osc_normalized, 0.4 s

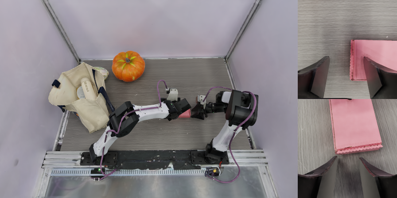R 268 -251 24, 12 87 -47, 99 -15 -2, 40. L 292 -98 44, 72 2 -70, 2 -100 -1, 65. Camera -168 12 962, 50 1 -87, -1 -100 -2

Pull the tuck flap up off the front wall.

[-0.001, -0.003, -0.004, -0.005, 0.001, 0.002, 0.08, -0.002, -0.001, 0.000, -0.001, 0.000, 0.004, -0.48]
